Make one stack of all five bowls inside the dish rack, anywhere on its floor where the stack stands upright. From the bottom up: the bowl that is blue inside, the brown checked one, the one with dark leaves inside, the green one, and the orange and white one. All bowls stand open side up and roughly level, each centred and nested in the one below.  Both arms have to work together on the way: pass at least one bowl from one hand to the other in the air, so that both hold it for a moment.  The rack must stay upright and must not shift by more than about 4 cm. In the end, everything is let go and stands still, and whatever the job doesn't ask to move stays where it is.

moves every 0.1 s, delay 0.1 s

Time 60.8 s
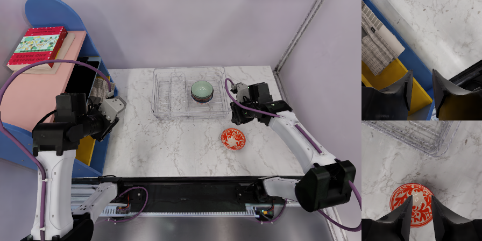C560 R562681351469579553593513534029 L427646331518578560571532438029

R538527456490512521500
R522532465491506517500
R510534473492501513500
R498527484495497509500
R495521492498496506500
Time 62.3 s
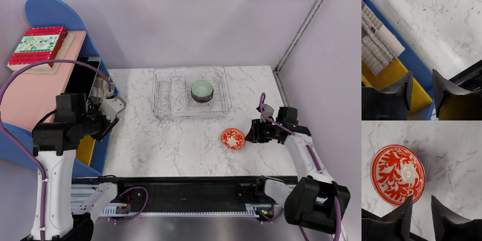C560 R571694340460577549592533523029 L427646331518578560571532438029

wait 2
R498507504
R495513508
R493520513
R491523516
R493520519
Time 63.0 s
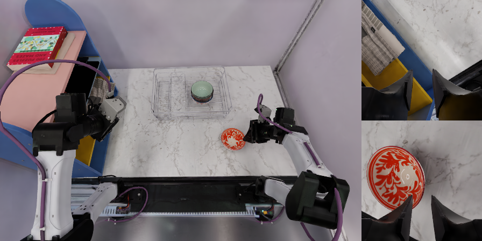C560 R569700341457578546590535524029 L427646331518578560571532438029

R495518519502503499500
R499510516503504498482
R501505512503504498482
R502500508502503497486
R503500506501503497500
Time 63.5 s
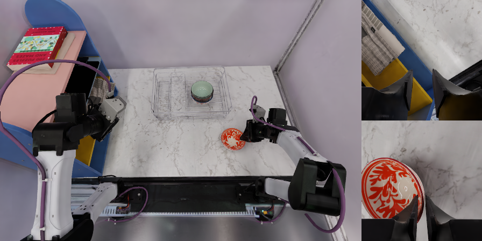C560 R568703345457576548590535524011 L427646331518578560571532438029

R502501503500502497500
R502501503500502498500
R502501502
R502500502
R501501501
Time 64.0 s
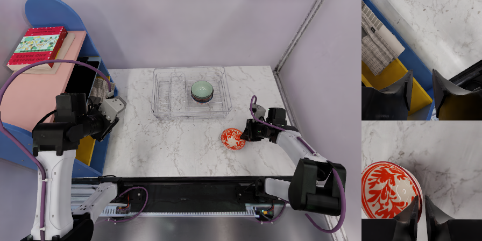C560 R568704346460577549591533523010 L427646331518578560571532438029

R500500500500500499491
R500500500500500500491
R500500500500500500495
hold
R500489500
R500478500
R500456500
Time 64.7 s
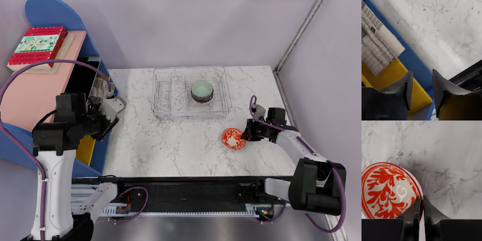C560 R568703346460578549592534522005 L427646331518578560571532438029

R500435500
R499413501
R497401499503499501497
R490404503500501502497
R484411506497503503497
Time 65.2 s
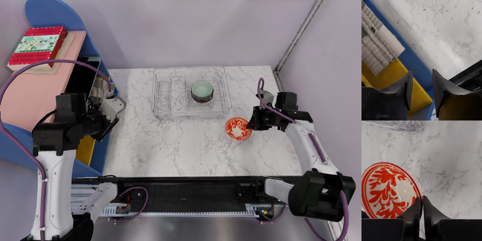C560 R570675351463576553593529523005 L427646331518578560571532438029

R471438525495509504497
R463462543493514504497
R458484559493519504497
R458490569495523503497
R461486578500526502497
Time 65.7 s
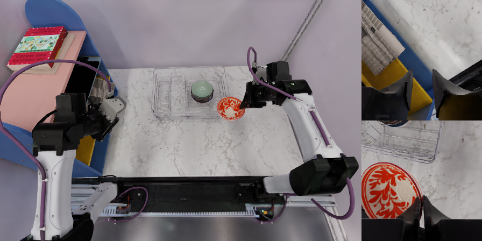C560 R553664369469582548595530509005 L427646331518578560571532438029

R462480584505527502497
R465476582508525503497
R468476576508524503497
R475481560507520503497
R481485546505517503497
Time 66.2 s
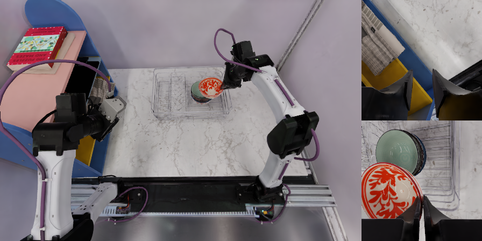C560 R539663396481581555595530490005 L427646331518578560571532438029

R489492528504513502497
R494495519503510502497
R497494511504507502497
R498492509505505502497
R498487508506503503497
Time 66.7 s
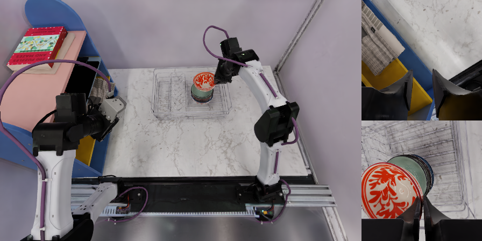C560 R537668402487583555594528479005 L427646331518578560571532438029

R497485507506502503497
R497485507506502503497
R497485507506502503497
R497485507506501503497
R498485507506501502497
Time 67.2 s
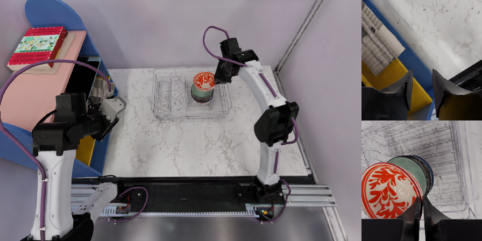C560 R537668402488582555593529478005 L427646331518578560571532438029

R498485507506501502497
R498486505505501502497
R499488504504501501497
R499489502504500501497
R500490501503500501497
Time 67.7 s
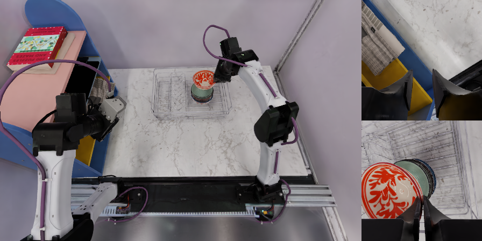C560 R536667404487580558593530478005 L427646331518578560571532438029

R500490500
R501491499
R501492498
R501492498
R501493498
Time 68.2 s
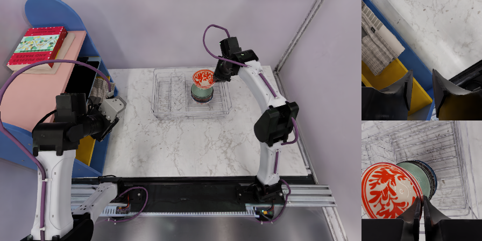C560 R536666404487580559593531478005 L427646331518578560571532438029

R501494499
R500498499
hold
R500503500
R500503500
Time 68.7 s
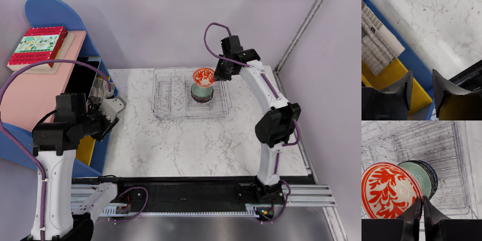C560 R536664404487579560592532479005 L427646331518578560571532438029

R500503500
R500503500
R500503500
R500503500
R499510500
R499517500
R498526500
R498531499500500500497
R497528500
R496523502504500502497
R495516504506500503497
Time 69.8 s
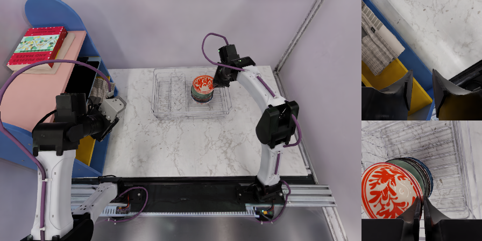C560 R536677403488582557593530478005 L427646331518578560571532438029

R496514504506500503497
R496506504505500502497
R496502503504500502497
R497500501
R498501499
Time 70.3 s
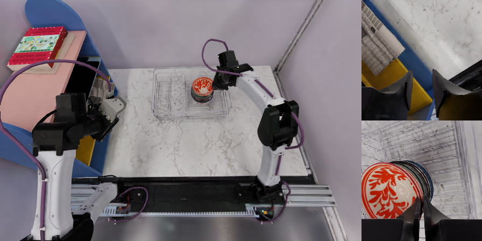C560 R535680404486578560592533479005 L427646331518578560571532438029

R498502498500500500525
R498501497500500500525
R499501497500500500522
R500506495
R502514494496499498500
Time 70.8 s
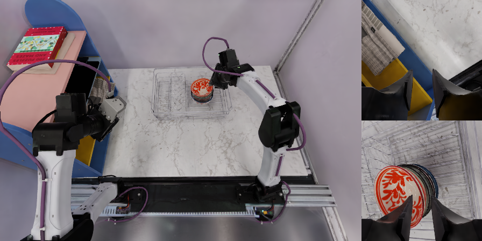C560 R534676405485575565591536480028 L427646331518578560571532438029

R503517494495499498500
R502516495495499498500
R501511497496499498500
R501509499497500499500
R502498494497500499500
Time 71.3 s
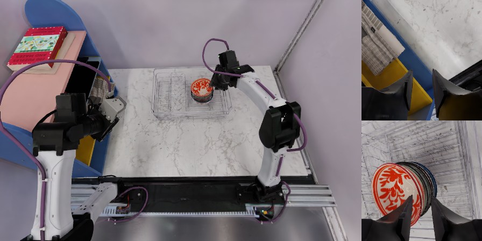C560 R535678404485576563591535479028 L427646331518578560571532438029

R503488490
R505466483
R506442478
R513431467
R520430453503500501500
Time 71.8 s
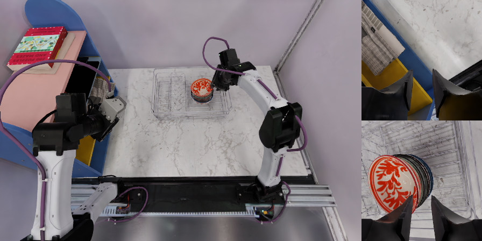C560 R537668398486579560592533478028 L427646331518578560571532438029

R522446450
R521464455
R515487473
R509504486496500498500
R507508494496500498500
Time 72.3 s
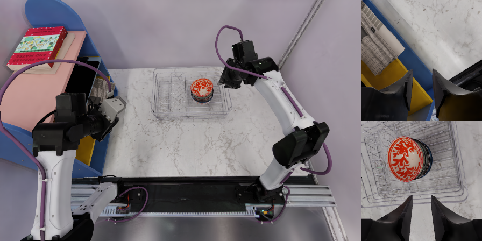C560 R540654386485576563592535480028 L427646331518578560571532438029

R506506497497500499500
R506505498
R505505498
R505504499
R503503499
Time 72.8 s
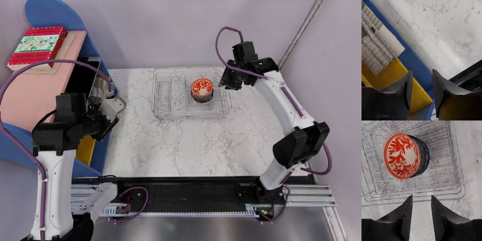C560 R542656385486578561592534479028 L427646331518578560571532438029

hold
hold
hold
hold
hold
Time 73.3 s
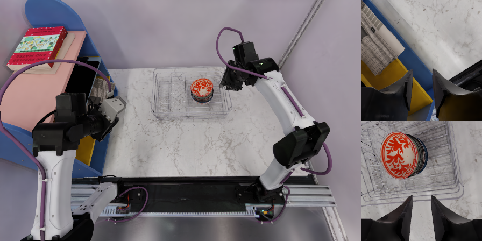C560 R542656385485578561592534479028 L427646331518578560571532438029

hold
hold
hold
hold
hold
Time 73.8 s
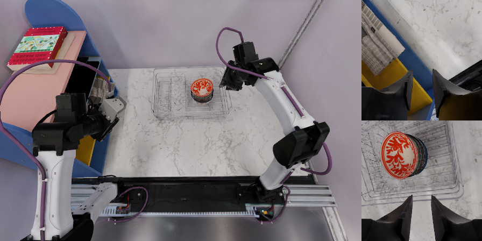C560 R542656385485578561592533479028 L427646331518578560571532438029

hold
hold
hold
hold
hold
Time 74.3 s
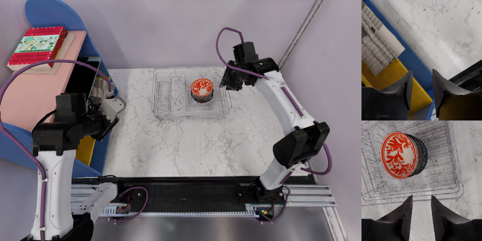C560 R542656385485578561592533479028 L427646331518578560571532438029

done
